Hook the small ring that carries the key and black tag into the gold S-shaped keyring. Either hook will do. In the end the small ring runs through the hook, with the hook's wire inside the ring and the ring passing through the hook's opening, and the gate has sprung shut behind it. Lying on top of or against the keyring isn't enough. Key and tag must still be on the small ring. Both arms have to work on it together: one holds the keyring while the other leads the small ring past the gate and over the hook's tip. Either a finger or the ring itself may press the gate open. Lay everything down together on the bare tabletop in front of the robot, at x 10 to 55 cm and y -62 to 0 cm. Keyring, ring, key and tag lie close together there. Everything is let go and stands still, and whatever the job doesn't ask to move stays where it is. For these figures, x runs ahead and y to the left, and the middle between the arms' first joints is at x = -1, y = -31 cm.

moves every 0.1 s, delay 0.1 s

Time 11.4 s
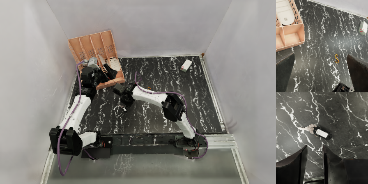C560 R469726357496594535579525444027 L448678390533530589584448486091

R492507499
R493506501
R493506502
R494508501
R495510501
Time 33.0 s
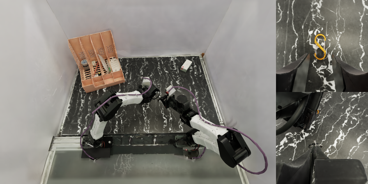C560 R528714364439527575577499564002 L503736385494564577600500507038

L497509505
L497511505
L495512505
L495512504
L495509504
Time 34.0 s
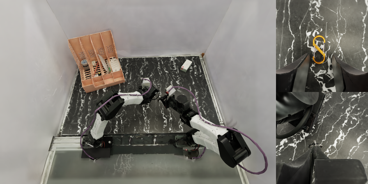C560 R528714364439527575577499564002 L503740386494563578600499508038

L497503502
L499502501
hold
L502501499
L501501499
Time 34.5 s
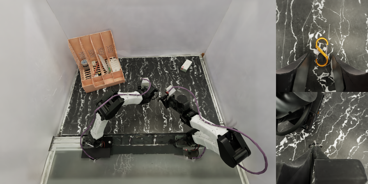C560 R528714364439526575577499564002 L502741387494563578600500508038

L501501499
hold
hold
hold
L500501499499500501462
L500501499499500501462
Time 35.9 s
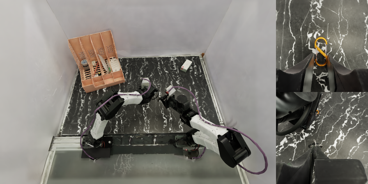C560 R528714364439526575577499564002 L502741387495563577600499507021

L500480498500508501490
L502469498501515500490
L503465498501522499490
L505461499502526497490
L510459503504527494490
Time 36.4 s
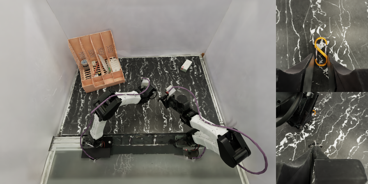C560 R528714364439526575577499564002 L500739384501567574600505495021

L513460504505529493490
L514462502506529493490
L515462500506530493490
L516461499507530493490
L516460499507531492490
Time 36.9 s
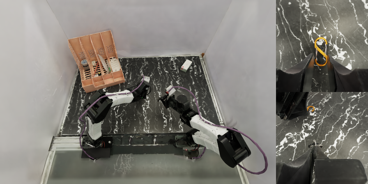C560 R528714364439526575577499564002 L499732382524570567593503464021

R488500505501500502499 L516460498507531492490
R477501510502500503499 L515461496506531492490
R478500509502499503499 L514466497507523493490
R476495512503500504499 L513468493506522493490
R479483517506501507499 L512469491506520494490
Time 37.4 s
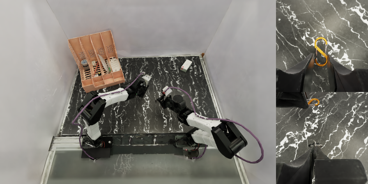C560 R524719365438530573576500565002 L501726381545569557579500438021

R476478520508501508499 L510470490505520494490
R480480517507501507499 L508471494505515494490
R482479516506501506499 L507473495505510494490
R484478515506501506499 L507475496506506494490
R484481515505500505499 L508474497506504494490
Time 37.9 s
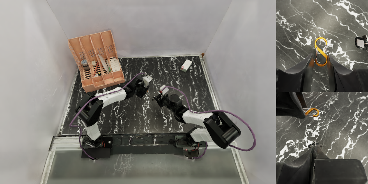C560 R519719369438526574577500564002 L502723378554569548568498426021

R485485513504500504499 L508474498506503494490
R488486509503500503499 L508476498506503494490
R488486509503500503499 L508478498506503494490
R488485509503500503499 L508478498506503494490
R487487511503500503499 L507478497506502494490
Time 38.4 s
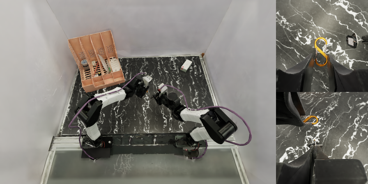C560 R516718372438525574577500564002 L501722378554569548567498426021

R488488509503500503499 L507478498506502494490
R490488507503500503499 L507479498506502494490
R492487505503500503499 L508479499506502494490
R492486504503500503499 L508480499506502494490
R493486504502500503499 L508479499506502494490
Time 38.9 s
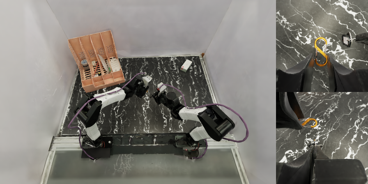C560 R515719373438524575577500564002 L501722377554569548567498426021

R493488504502500503499 L508480500506502494490
R497492503 L508483502505502495490
R499497500 L506491503503501497490
L503499502
L501503500
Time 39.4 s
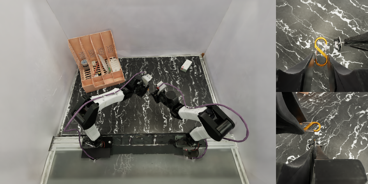C560 R513715375437521575577501564002 L503716377559563551566499425021

L500503500
L500504500
L500504500
L500504500
L500504500
L500504500
L500503500
L500503500
L500503500
hold
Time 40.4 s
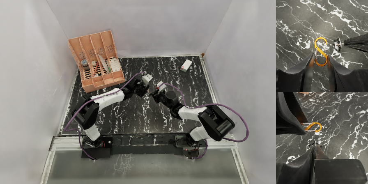C560 R513715374437521575577501564002 L503717377559563550566499425021

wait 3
R500502500
R500502500
R498502500 L501499499
R495501501 L503499497
R494501501 L503499497500501500490
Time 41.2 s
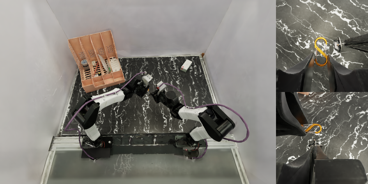C560 R513715374437520575577501564002 L504717377559564550566499424021

R494502502 L502499498
R494502504 L501499499
R495502505
R496502505
R497501505
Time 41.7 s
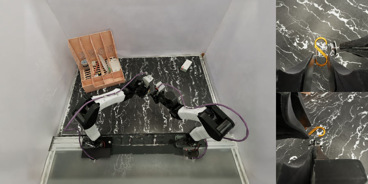C560 R511715374437521575577500564001 L505717376559564549565499424021

R497500505
R497500504
R497500504
R498500504
R498500502
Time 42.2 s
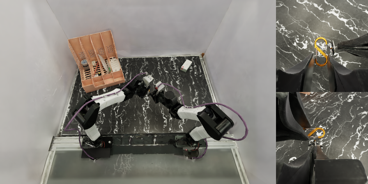C560 R511716374437521575577501564001 L505717376559564549565499424021

hold
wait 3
R500499500 L502499498
R500500500 L504499496500501500490
L506499494
R501501501 L507499493500503500490
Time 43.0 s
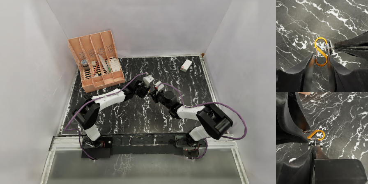C560 R511715375437521575577501564001 L505717375559564549564499424021

R501501501499501500499 L507499493
R502501501 L507499493499503499490
R504501503 L507498493499503499490
R506501504500502500499 L507499494499503499490
R508500506 L507498494499503499490
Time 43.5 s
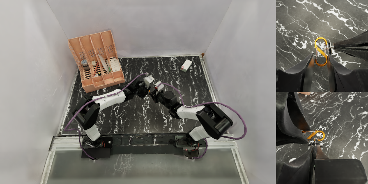C560 R511716375438521575577501564001 L505717375558564550565501424021

R508501506500503500499 L506499494499503499490
R509501507500503500499 L506498495499503499490
R510501507500503500499 L505499495499503499490
R508500506 L504499497
R506499504 L503499498
R504500502
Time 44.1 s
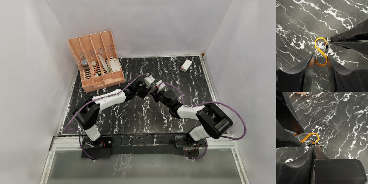C560 R513716377440521577579501562001 L506717374560564548563500422021

R503500502 L498499503
R503500502 L498499503
R503500502 L498499503
R503500502 L498499503
R503500501 L498499503
L499499502
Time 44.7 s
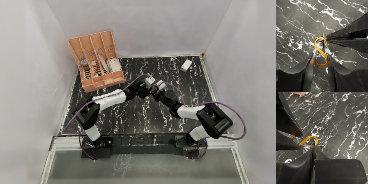C560 R513716377440521577579501561001 L507717373560564547562499422021

L499500502
L499500502
L499500502
L499499502
L499500502
hold
L499500502
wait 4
R500500499500500500515
R500500499500500500515
R500500499500500500513
hold
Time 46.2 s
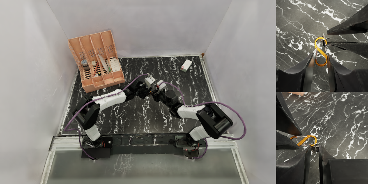C560 R514716377440521578579501561015 L507717373561564547562499422021

hold
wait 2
R504501493
R508501488
R516498478 L496505497
R522495471 L493511494
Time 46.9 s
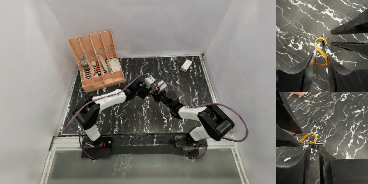C560 R515715375440520578579501561016 L507717373561564547562499422021

R526493466 L484519486
R529495464496500497500 L477525480
R522505473494500496500 L480515483
R519514475491500494500 L481508484502500497490
R517522476489499492500 L481506485504500495490
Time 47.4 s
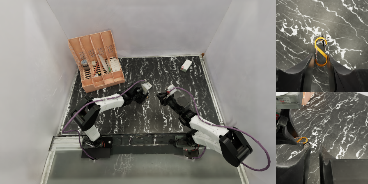C560 R524702365440509580580501560016 L501727368558567546562499422021

R514525480488499492500 L483506485503500496490
R512521483490499493500 L483511484502500497490
R508520487491499494500 L487512486
R506521489491498494500 L486514485
R504520492491498495500 L488512487
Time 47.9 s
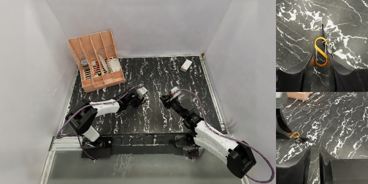C560 R528702360441513580580501559016 L494733362559566547563499423021

R502517494493498496500 L492506491502501497490
R500516496494499496500 L494504493502501497490
R499515497494499496500 L495503494502502497490
R499514497494499496500 L496501494501502497490
R500514498495499497500 L497502495
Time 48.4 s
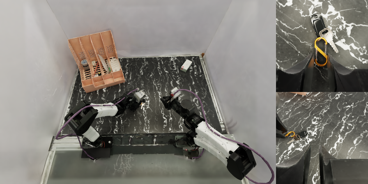C560 R529704359441516579580501560016 L490738359559565548564499423021

R500509498496499498500 L498502494
R499506499498499498500 L497505494
R498505499 L497506493
R499502499 L497505494
L498504494
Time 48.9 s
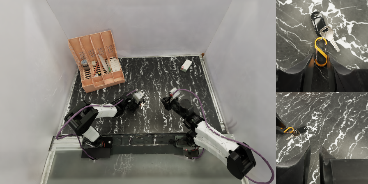C560 R530707358441521578580501560016 L489739359560563549563499422021

R500497500 L498504494
R499497500 L497504494
R499497500 L497505493
R500497501 L497505493
R500497501 L498504494
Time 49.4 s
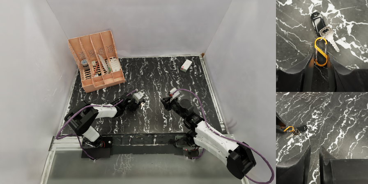C560 R530707358441521578580501560016 L489739359561563548563499422021

R500498501 L499501497
R499498500
R500498501
R500498501
hold
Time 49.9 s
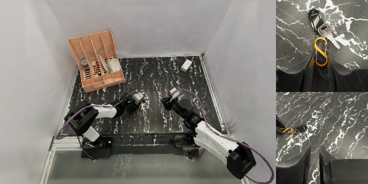C560 R530707358441521578580501560016 L489740358561563547562498422021

R500498501
R500498501 L500499500500499500516
R500498501 L500499500500499501516
R499498500 L499500500500499501515
R499498500
R499498500
R500498501
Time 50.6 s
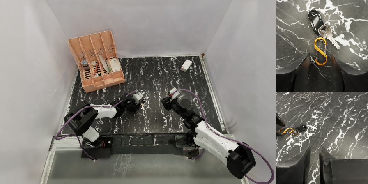C560 R530707358441521578580501560016 L489739358561563547562498422036

R500498501
R500498501 L499493499
R499498500 L498486499
L495472497
L494461496
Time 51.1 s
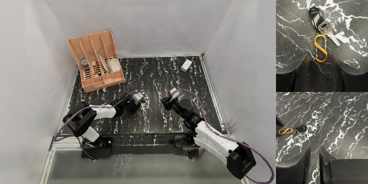C560 R530707358441521578580501560016 L488738357560564547562498422036

L492454493
L489453491
L487466490
L487479491497500503500
L490494494496500504500
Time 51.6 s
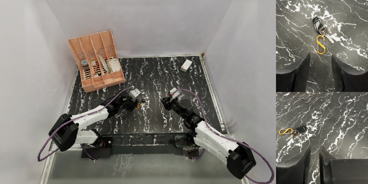C560 R530707358441521578580501560016 L485720354563560550563499422036

L494501497496500504500
L497501500498501502500
L500498503
L502496504
L503495504
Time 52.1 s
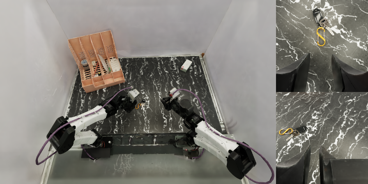C560 R530707358441521578580501560016 L482720352560564548563499422036

L504495503
L503496503
L502499501
L501502500
L501503499
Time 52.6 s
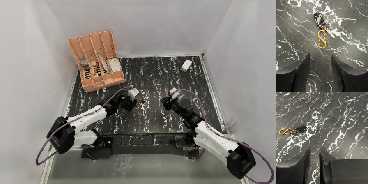C560 R530707358441521578580501560016 L483718353561563548563499422036

L501502500
hold
hold
hold
hold
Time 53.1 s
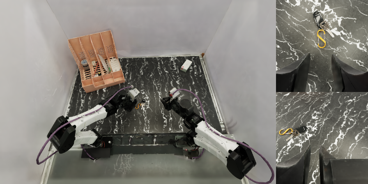C560 R530707358441521578580501560016 L483719353561564547562499422036

hold
hold
hold
hold
hold
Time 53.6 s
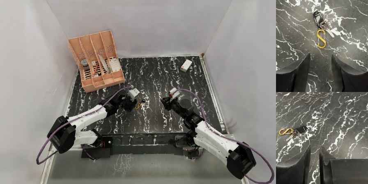C560 R529707358441521578580501560016 L483719353561564547562499422036

hold
hold
hold
hold
hold
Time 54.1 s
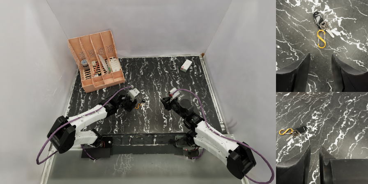C560 R529707358441521578580501560016 L483719353561563547562499422036

done
